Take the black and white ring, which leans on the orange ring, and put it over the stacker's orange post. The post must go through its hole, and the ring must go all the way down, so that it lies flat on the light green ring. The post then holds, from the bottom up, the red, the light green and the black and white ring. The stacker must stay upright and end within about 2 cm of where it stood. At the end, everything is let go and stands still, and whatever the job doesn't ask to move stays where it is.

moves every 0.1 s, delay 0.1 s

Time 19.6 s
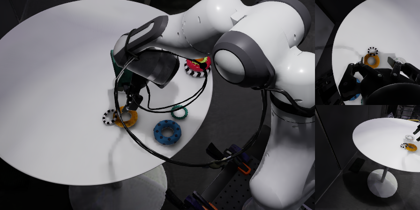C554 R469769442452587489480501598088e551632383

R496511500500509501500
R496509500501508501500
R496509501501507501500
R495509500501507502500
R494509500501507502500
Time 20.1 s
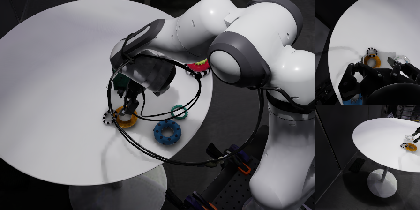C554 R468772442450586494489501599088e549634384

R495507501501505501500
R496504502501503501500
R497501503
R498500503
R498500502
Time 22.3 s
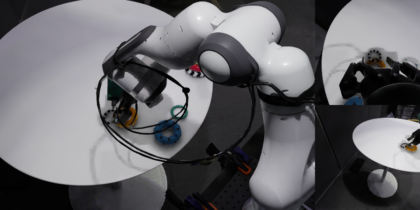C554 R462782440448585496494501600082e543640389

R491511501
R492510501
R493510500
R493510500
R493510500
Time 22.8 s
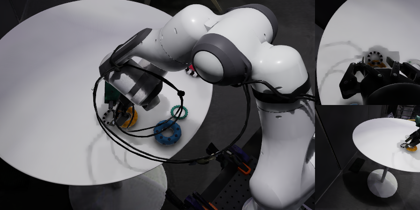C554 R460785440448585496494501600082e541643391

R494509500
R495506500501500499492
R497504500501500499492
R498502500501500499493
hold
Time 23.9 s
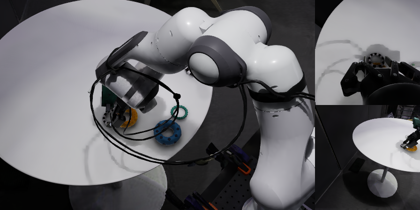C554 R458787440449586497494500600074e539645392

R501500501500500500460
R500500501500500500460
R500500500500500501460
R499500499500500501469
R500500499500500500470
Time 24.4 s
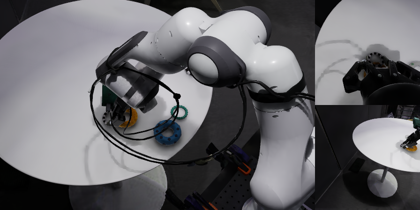C554 R458788440449586497495500600060e539645392

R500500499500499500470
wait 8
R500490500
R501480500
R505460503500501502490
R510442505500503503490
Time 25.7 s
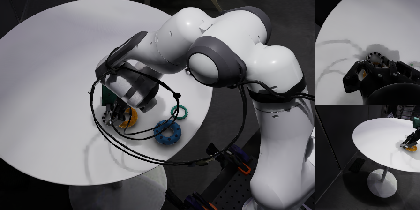C554 R457785441449586498493499600060e541643390

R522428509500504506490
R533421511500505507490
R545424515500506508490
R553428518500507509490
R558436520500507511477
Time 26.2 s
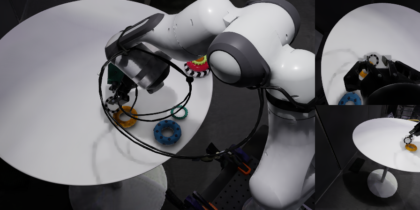C554 R465762451442581504499495600043e551632383

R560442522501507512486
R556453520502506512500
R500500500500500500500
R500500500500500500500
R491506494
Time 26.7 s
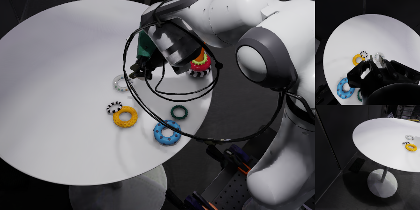C554 R478750458435576507503493600030e561625377

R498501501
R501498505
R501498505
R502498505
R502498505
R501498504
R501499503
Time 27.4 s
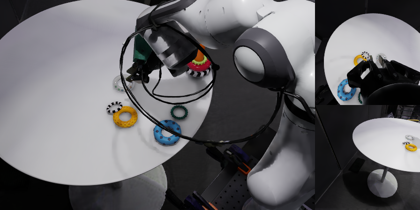C554 R477750458436576508503493600030e560626377

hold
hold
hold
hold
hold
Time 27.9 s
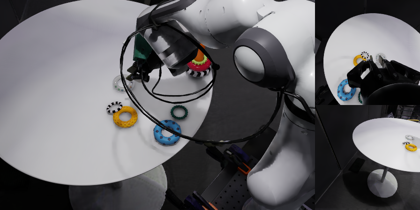C554 R477750459436576508504493600030e560626377

R498502496500504499540
R496503494499508499540
R493507488498514498540
R491511482498519497540
R491516478497522496537
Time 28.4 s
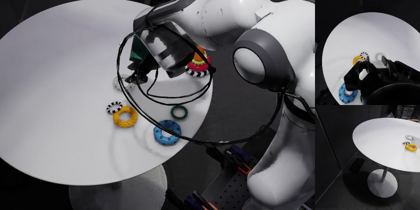C554 R476751458438577515517494598060e558626376

R491518475496524496528
R492521476496525496518
R492523478495526496509
R490525481496525497500
R489526485496523497500
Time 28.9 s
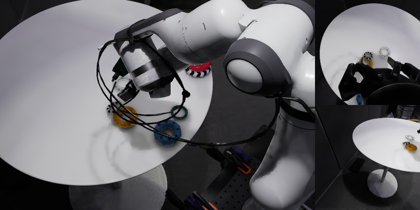C554 R473758449450581529548498588088e551628375

R491521492498517497500
R492519497499514497500
R493517499500511497500
R494514499500510497500
R494512499500508498500
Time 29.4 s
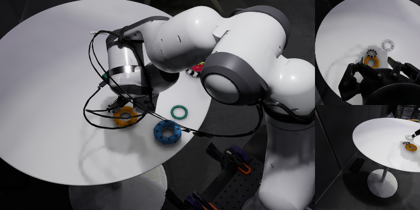C554 R471765445458584535565501576088e541633374

R495508500501506498500
R496507500501506498500
R497506500501506498500
R496506498500506498500
R496506498500505499500
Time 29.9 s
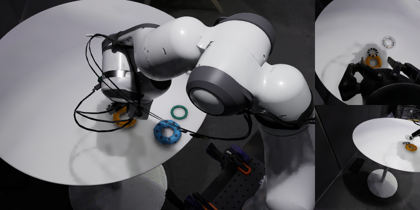C554 R469768443462585538572501570088e535636371

R497504500500504499500
R498502501
R499499502
R499498502
R499497501
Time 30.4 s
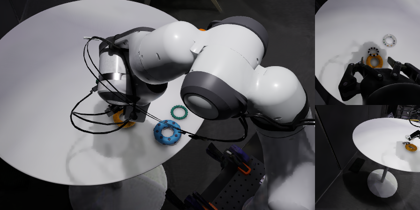C554 R469770443464585538573501568088e533637370

R499498501
R499498500
hold
hold
hold
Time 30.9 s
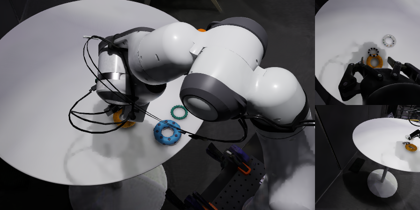C554 R469769443464585539574501567088e533637370

hold
hold
hold
hold
hold
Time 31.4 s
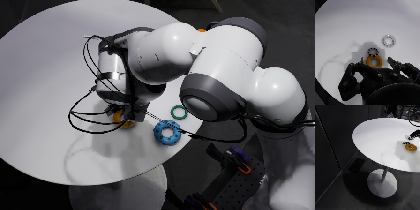C554 R469770443465585539574500567088e532639370

R495511506500499500500
R491521511500498500500
R488531516500498501494
R486535517500497501494
R486534516
R488526513
R488520511
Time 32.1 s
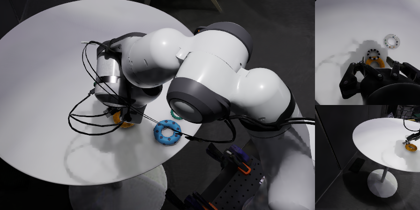C554 R466779447465585539573499568082e527644373

R489515509
R489513508
R490512506
R492510505
R492510504
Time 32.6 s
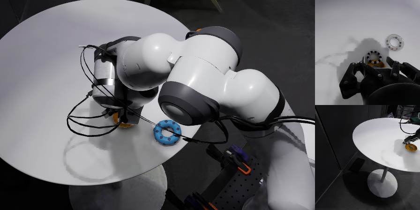C554 R464784451465585540573498568082e523649375

R492510504
R492510503
R492509502
R493507501499499502492
R494505500499499502492
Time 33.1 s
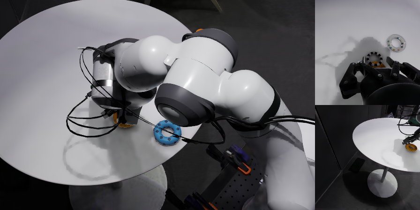C554 R463786452465585540573497569081e521651376

R495503500499499502493
R496503499498499502500
R496502499498499502500
R497502499
R498501499e500499499
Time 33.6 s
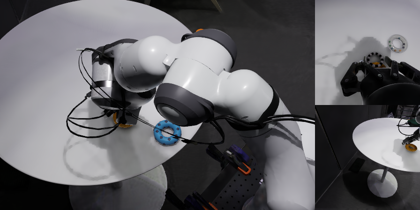C554 R462787452464585539572499569074e521652377

Re500499498
R500501497
R501501495
R502501496500500500460
R502500498500500500460
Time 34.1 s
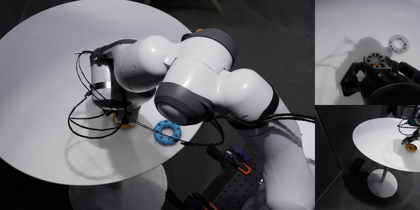C554 R461788452463585538572500569071e521652377

R502499499501500500460
R502498501501500500469
R501498501501500500470
R501498501500500500470
R500498501
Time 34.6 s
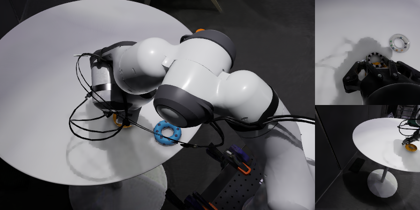C554 R461788452463585538572500569060e521652376

R500498501
R500498501
R500498501
R500498501
R500498501
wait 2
R499499498
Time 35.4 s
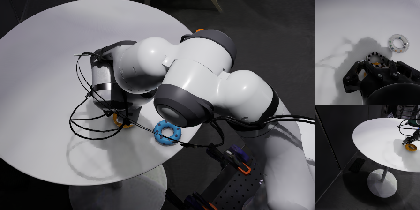C554 R462787452463585538572500569060e521652376

hold
hold
hold
hold
hold
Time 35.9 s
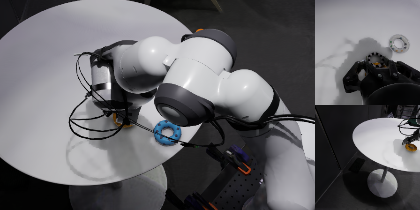C554 R461787452463585538572500569060e522651377

hold
R502491500
R502482501
R505464503502499500490
R508450505503497502490
R516438508505495503490
R523432509506492504490
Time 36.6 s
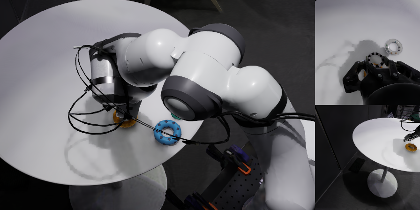C554 R462776454462583540571499570060e528645377

R533433513507490504490
R540436514508488505490
R545443517508486507490
R548448518509485508490
R545459515508486508490
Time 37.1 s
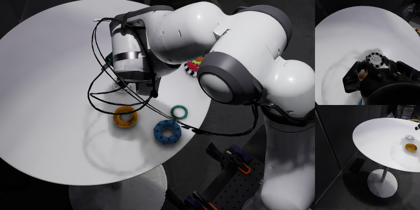C554 R476752464453577544562493578060e546631374

R541466512507487508490
R537472511506488508490
R524482505504491506490
R524484507504491506490
R526485511505490506490
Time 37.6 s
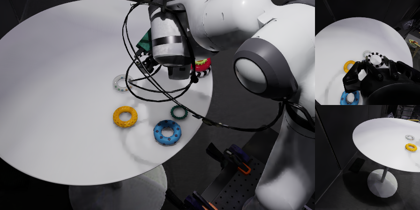C554 R490742470443570543552491585060e560624371

R531483517506490507490
R525486514504493506490
R527486515504493506490
R528486515505492507490
R533486519505491507490
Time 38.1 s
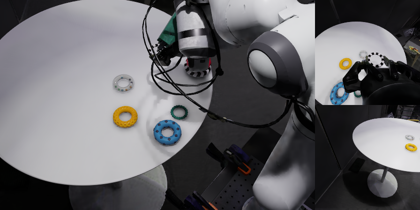C554 R501737476434564541544488589060e567622370

R526489515504493506490
R529490517504494506490
R529491518505493506490
R534491521505492506490
R527494518504494505490
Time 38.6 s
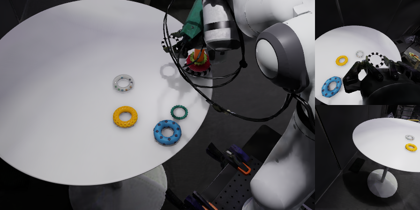C554 R513734483427557538536486592060e572622371

R530497521503495505490
R530500524503494504490
R535502529504493504490
R528504527503495503490
R527507529503496502490
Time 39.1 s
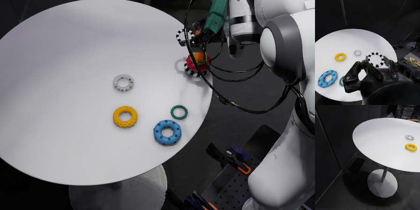C554 R525731488421550534531485594060e574622374

R523509527503496502490
R522509527502496501490
R522509526502497501490
R519508524502497501490
R516508521
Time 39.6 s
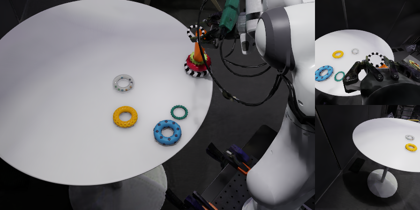C554 R533733493418547533529484594060e574625381

R513508519
R512508517
R511507516
R511507516
R511507516
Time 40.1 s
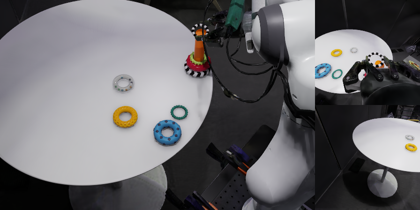C554 R536734495418547532528484595060e573626384

R510506515
R508505513
R506505512
R505504511
R504504510
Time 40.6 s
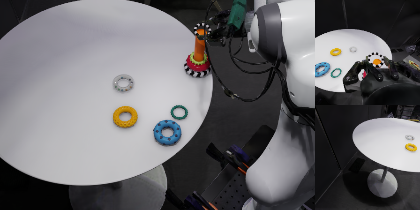C554 R538735497418547532528484595060e573627386

R504503510
R504503510
R504504509
R502504506
R499503503
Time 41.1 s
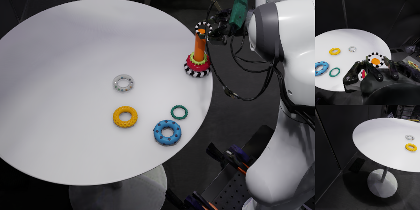C554 R539735499418547532527483595060e573628387

R498501501
R498499499
R499498499
R500498499
R500498499
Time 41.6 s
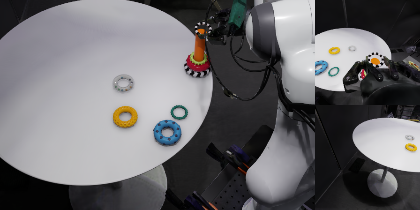C554 R539736499418547532526483595060e572629389

R500498499
R499501500
R497503501500500499490
R497504502
R497507503499500498490
R498509505
R499509506
R499511507499500498490
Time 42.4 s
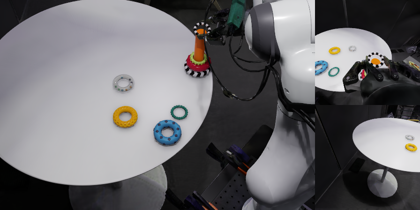C554 R538737499418548531526483595060e571629389

R499512508499500497490
R499512508
R498512508
R498512509499499497490
R498512509
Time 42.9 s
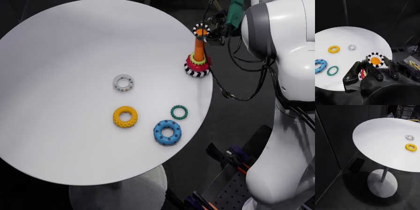C554 R538739501418549530525483595060e570631391

R498512509
R499513506
R499514504498500498490
R499512502
R499512501
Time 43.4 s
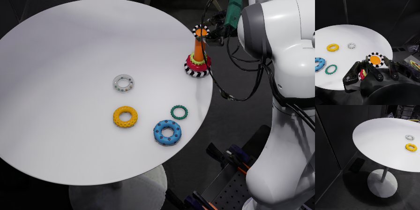C554 R538743502419551529524483596060e569632394

R499512501
R499512501498500499490
R499513501
R498514502498501500490
R498513502497501500490
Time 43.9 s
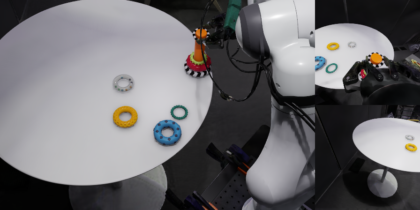C554 R538746502419552528523484596060e568634395

R498513503
R497512504
R497511504497501501490
R497512504497501501490
R497512504497501501490
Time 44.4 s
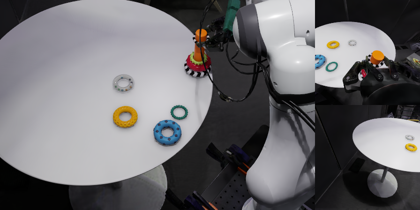C554 R538749501420554527523486596060e567635397

R497511504497502501490
R497511504497502502490
R497511504497502502490
R497511504497502502490
R497511504497502502490
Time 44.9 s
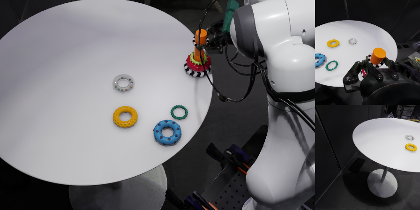C554 R538753501421555526523488597060e566637399

R497511505497502502490
R497510505497503502490
R497511505497503503490
R497511505497503503490
R497511505497503503490
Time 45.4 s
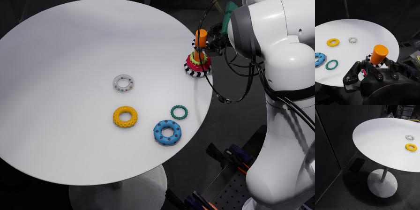C554 R538756501421556525523490597060e565638400

R497511505497503503490
R497511505497503503490
R498510506497503503490
R498510506497503503490
R498510506497503503490
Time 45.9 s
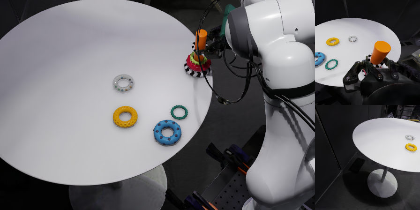C554 R538760501421557524523492597060e564640402

R497510505497502503490
R497511505497502503490
R497511505497503503490
R498511504497503503490
R498511504497503503490
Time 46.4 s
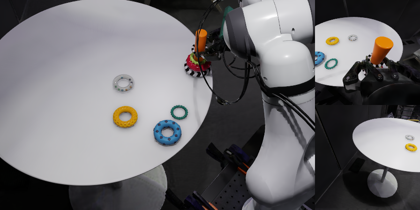C554 R538763501421558522524494597060e564642404

R497511504497503503490
R497510505497503503490
R497511505497503503490
R497511505497503503490
R497511504497503503490
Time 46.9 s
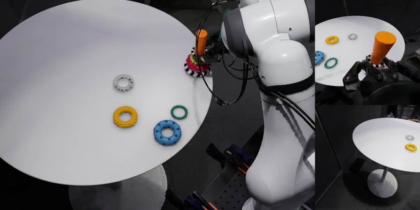C554 R538767500422558521524497597060e563644405

R497511504497503503490
R498511504497503503490
R498511504497503503490
R497508505498503504490
R497505505498503504490
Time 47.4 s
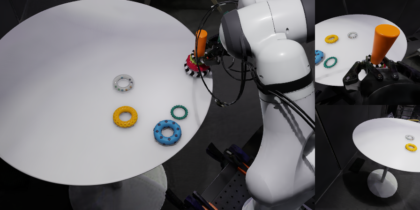C554 R539770500422559520525499597060e563646407

R497503505499503503490
R497502504499502503490
R497501504499502503490
R497502504499502503490
R498502504499502503490
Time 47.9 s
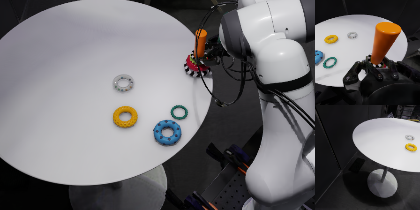C554 R538770501421558521525500597060e563646408

R499502503
hold
hold
hold
hold
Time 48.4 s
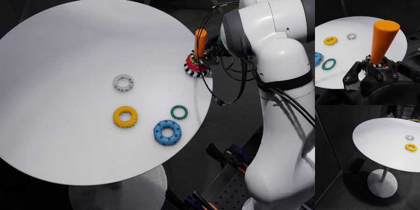C554 R538771502420557521526501596060e564647409

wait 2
R500499499500500500514
R500499499500500500514
R500499499500500500514
R500499499500500500508
hold
